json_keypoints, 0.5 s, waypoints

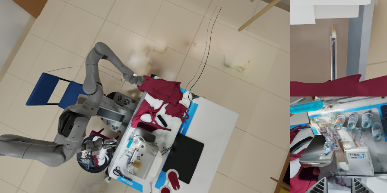R 206 -168 184, 80 32 -50, 23 -94 -24, 33. L 193 523 -53, 31 29 -91, 0 95 31, 15. Camera 310 282 1206, -3 6 -100, 91 42 0
{"right": {"points": [110.1, -206.8, 244.0, 200.3, -143.1, 190.1, 212.3, -193.3, 177.1]}, "left": {"points": [156.0, 487.9, 55.4, 193.1, 539.6, -47.8, 193.0, 506.0, -58.7]}}

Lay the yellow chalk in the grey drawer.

{"right": {"points": [110.1, -206.9, 243.9, 200.2, -142.8, 190.1, 212.3, -193.5, 177.0]}, "left": {"points": [127.7, 481.3, 96.6, 179.0, 522.1, -5.5, 179.9, 486.9, -12.8]}}
